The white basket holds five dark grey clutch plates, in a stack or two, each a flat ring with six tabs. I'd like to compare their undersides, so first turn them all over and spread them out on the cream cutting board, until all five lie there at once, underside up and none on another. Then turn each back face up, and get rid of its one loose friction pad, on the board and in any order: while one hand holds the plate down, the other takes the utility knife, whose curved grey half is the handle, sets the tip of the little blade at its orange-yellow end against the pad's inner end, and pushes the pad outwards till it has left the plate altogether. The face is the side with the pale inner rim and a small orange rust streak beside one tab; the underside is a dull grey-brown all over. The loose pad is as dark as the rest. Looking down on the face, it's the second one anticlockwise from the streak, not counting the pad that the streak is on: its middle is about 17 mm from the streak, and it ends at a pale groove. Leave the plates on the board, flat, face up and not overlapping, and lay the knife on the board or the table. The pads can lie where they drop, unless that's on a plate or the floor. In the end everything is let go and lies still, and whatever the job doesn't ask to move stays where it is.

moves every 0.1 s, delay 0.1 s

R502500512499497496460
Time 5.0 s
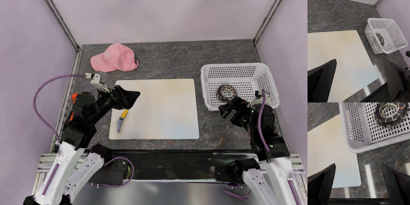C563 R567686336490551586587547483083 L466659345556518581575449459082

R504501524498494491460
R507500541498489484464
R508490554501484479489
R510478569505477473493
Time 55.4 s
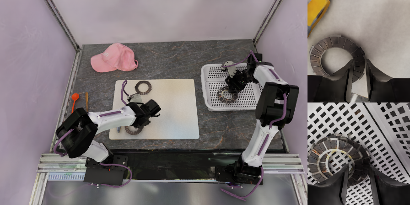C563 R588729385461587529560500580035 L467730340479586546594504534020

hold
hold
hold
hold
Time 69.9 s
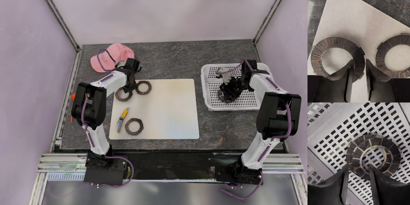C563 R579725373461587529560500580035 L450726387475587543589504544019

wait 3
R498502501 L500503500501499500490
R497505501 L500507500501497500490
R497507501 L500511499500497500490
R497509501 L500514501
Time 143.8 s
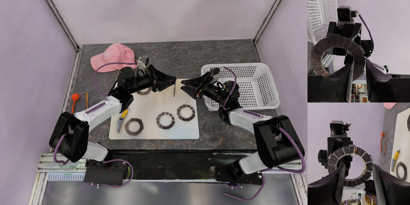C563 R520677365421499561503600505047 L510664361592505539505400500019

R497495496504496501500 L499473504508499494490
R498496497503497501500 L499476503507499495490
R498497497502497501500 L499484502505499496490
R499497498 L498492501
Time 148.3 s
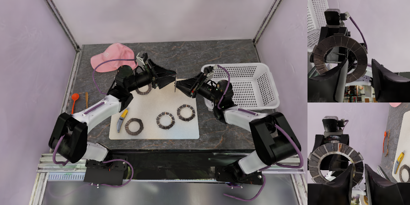C563 R513675365419496559502600509020 L510658361592498540500400494040

R500503500
R500502500 L494500501502500501500
R501502499 L488501500502500502500
L481509497505500507500
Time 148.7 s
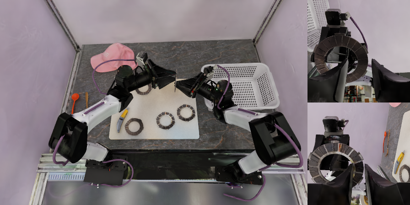C563 R513675365419496559502600509020 L509658362591498541501400494040

L478516491508501512500
R504503499499500499490 L475535483513503522500
R508504499499500497490 L472551478515504531500
R508513500499500492490 L470564473518507538500
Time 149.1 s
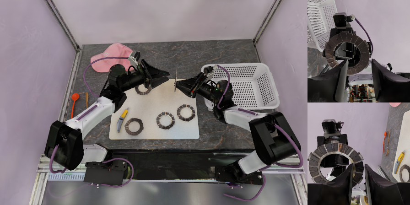C563 R513675365419496559502600509020 L501660361590504543512402484040

R505521501499501486490 L468571468520510543500
R501537503500502474490 L466574464522515545500
R497547504501502464490 L463574462522519546500
R492553504503499454490 L463565464521521543500
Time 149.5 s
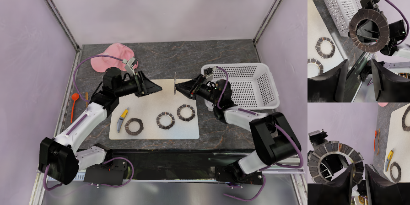C563 R514683365420508560515599505020 L492673353587528541544419461040

R486556501504495448490 L464555468521521540500
R488558496504489443490 L466545471521523535500
R493564493503486440490 L468536474522525533500
R496563493502482442490 L470531476521529530500
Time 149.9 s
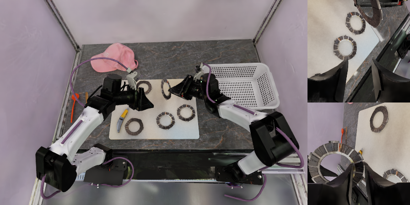C563 R506694367428538558554583513020 L482688344579551533559449437040

R497555492501480445490 L471529477520531529500
R496543492501476450490 L473528477519534527500
R496533493502474453490 L474529476518536526500
R496528494501473455490 L475528476516539523500
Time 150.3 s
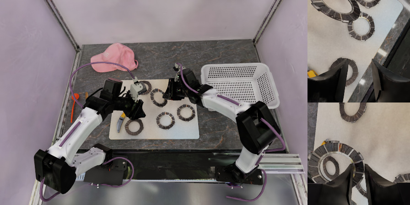C563 R499708367444567548583549528020 L474697338571567524549478415040

R496527494501472456490 L476528476515541522500
R489522499502474462490 L477529477513541519500
R482518504503475468490 L478532478511540518500
R479517507504479476490 L482535482508535515500
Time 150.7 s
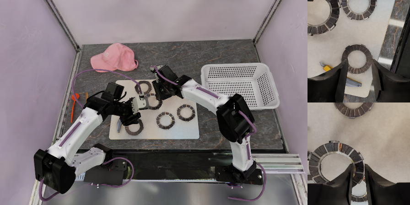C563 R487715369460583539583514554020 L467703333562578512513505401040

R477517509504482482490 L485540484505531514500
R481518507504488488490 L488543486502524511500
R482517508503491493490 L491543487499518508500
R495519500500494493490 L494542488497512506500
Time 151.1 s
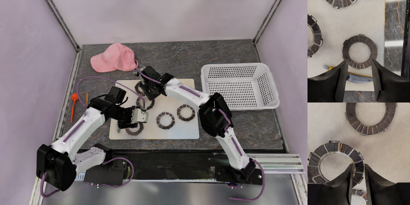C563 R478721373463585539576503564020 L463712330555583503490510401040

R505520495498496493490 L497539490496507504500
R509513494498497494490 L496536485493504504500
R509507495498498495490 L493533479490503504500
R508506495498498495490 L495524481491502503500
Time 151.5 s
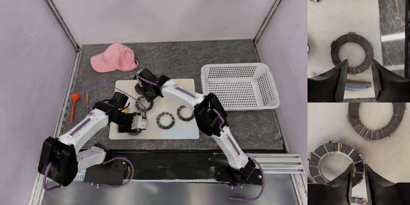C563 R476725373465585538575501566020 L461723327551586497483507402040

R508506495498498496490 L497516485493502502500
R508506495498498496490 L499509489495502501500
R507506494498498496490 L500508490495501501500
R507506494498498496490 L499508489495501501500
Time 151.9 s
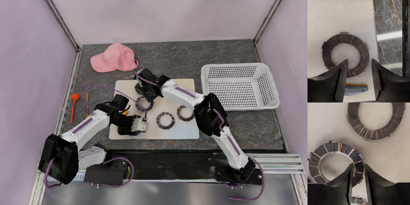C563 R476725373465586538575500566020 L460726326550586495481505402040

R507506495497498496490 L499508489495501501500
R506505495498499497490 L499507490495500501500
R504503497 L500504493496500501500
R502502499 L501501495
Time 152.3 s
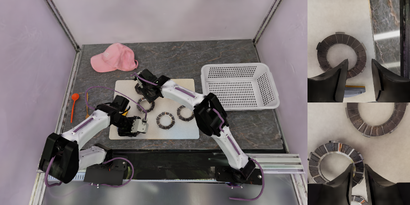C563 R478727372467587536573499568020 L460728324549587492481502402040

L500500497
L500500498
L500500498
L500500498
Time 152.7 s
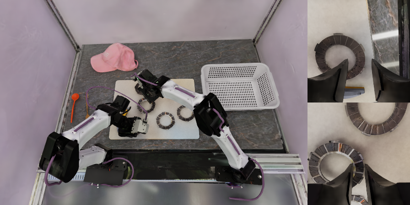C563 R478727372468587536573499568020 L460728324549587491481501402040

L500500498
hold
hold
hold
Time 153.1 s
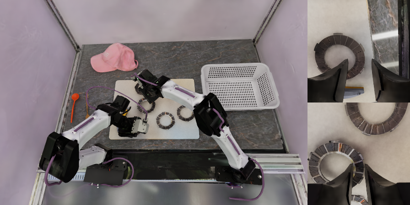C563 R478727372468588536573499568020 L460728324549587491481500402040

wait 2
R500501501 L500502500500501500500
R500504501 L500504501500502500500
R500507501 L500506501
R498507503501500502490 L501508502
R497505504502500503490 L502507503502502499500
R495504505502500503490 L503505506503502498500
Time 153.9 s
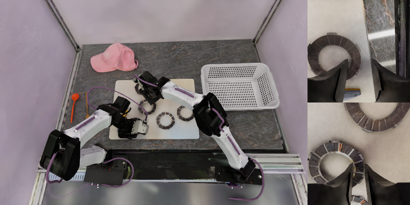C563 R480730371469589535573499568020 L459730322547587488481497402040

R494501505503499503490 L504503507503502498500
R493498506503499503490 L504502507504502498500
R494498505502499503490 L504501507503502498500
R496497505502500502490 L504501507504502498500
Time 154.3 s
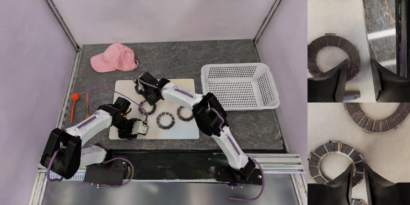C563 R479731371469588535573499568020 L459731322547587488481496402040

R496498504 L503501507504502498500
R496498504 L503501506504502498500
R496498504 L503501506503502498500
R497498503 L502500504
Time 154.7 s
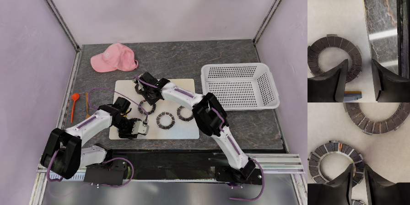C563 R479731371468588536573499568020 L460731322548587489480498402040

R498499502 L501500503
hold
hold
hold
